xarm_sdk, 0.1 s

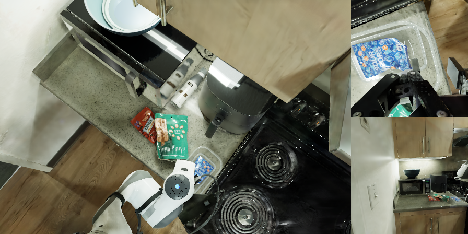R 387 -402 114, 3 -8 -100, -61 79 -8, 40. Camera 336 -369 1373, 25 1 -97, 7 -100 0
arm.set_servo_cartesian([386.8, -402.4, 114.4, -175.4, -1.7, -142.5])
arm.set_gripper_position(390)

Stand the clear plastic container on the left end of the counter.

arm.set_servo_cartesian([380.7, -399.7, 118.5, -173.2, -0.4, -134.0])
arm.set_gripper_position(385)
